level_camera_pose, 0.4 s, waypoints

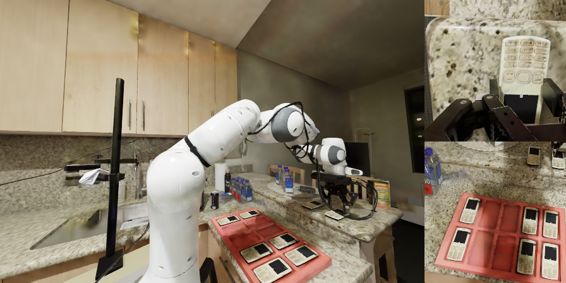R 617 306 605, 2 100 1, -44 0 90, 49. Camera 467, 0 -5 100, 100 1 0
R654576401502600501456500590049

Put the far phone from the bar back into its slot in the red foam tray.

R652583403500600500458500591086
